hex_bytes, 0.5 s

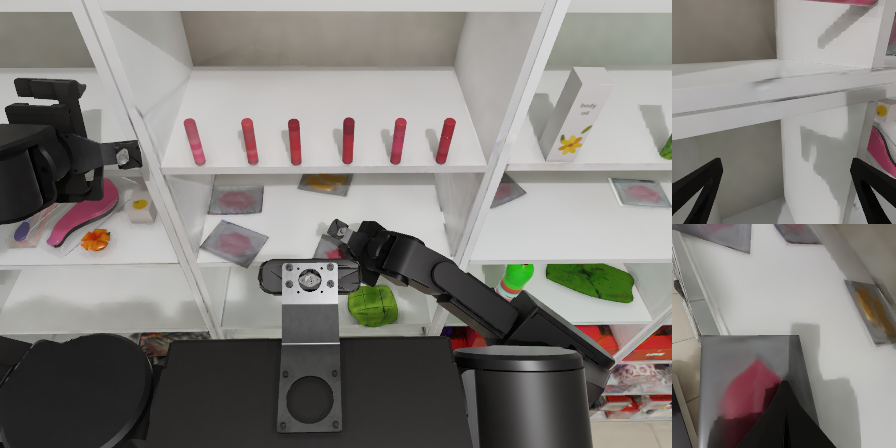R 24 701 531, -56 59 58, 43 -39 81, 0. L -317 377 476, 1 36 93, -2 93 -36, 99. Camera 715, 1 76 65, 100 -1 0

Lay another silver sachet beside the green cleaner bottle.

7FD81280D7FF80C804FFF80080080080080080001E
